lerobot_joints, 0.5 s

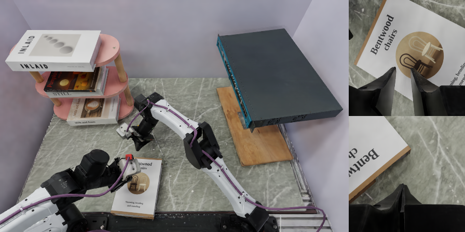R joints 43 153 143 -82 -51 -92, 293 118 52, -54 55 -63, 71 70 0, 0. L joints -43 44 28 -27 12 21, 157 127 102, 37 -63 -68, -91 -40 -13, 23. Camera -89 -44 844, 57 1 -82, 0 -100 -1
{"right_j1.pos": 43.1, "right_j2.pos": 153.1, "right_j3.pos": 143.2, "right_j4.pos": -81.9, "right_j5.pos": -51.3, "right_j6.pos": -91.7, "right_grip.pos": 0, "left_j1.pos": -42.6, "left_j2.pos": 44.5, "left_j3.pos": 27.8, "left_j4.pos": -27.5, "left_j5.pos": 12.0, "left_j6.pos": 21.4, "left_grip.pos": 26}

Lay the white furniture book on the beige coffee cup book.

{"right_j1.pos": 42.9, "right_j2.pos": 153.0, "right_j3.pos": 143.3, "right_j4.pos": -81.9, "right_j5.pos": -51.4, "right_j6.pos": -91.9, "right_grip.pos": 0, "left_j1.pos": -66.4, "left_j2.pos": 41.2, "left_j3.pos": 31.7, "left_j4.pos": -42.7, "left_j5.pos": -4.0, "left_j6.pos": -7.6, "left_grip.pos": 8}
